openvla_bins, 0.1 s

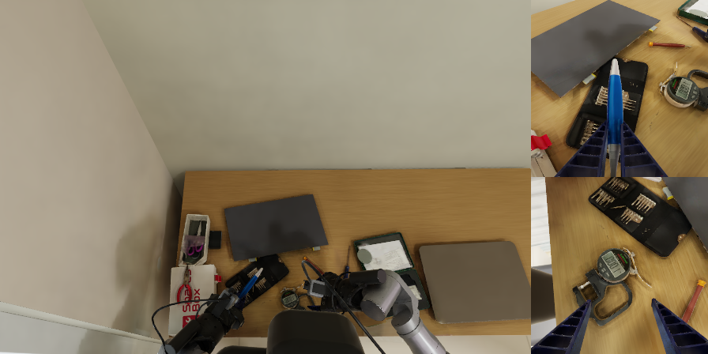R 143 370 1163, -60 26 76, 18 -88 44, 66. L -72 367 1169, 51 -36 78, 80 54 -28, 15. Camera 1297, 0 -45 -89

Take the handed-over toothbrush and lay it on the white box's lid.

119 130 130 128 129 130 179 108 128 128 128 120 110 0
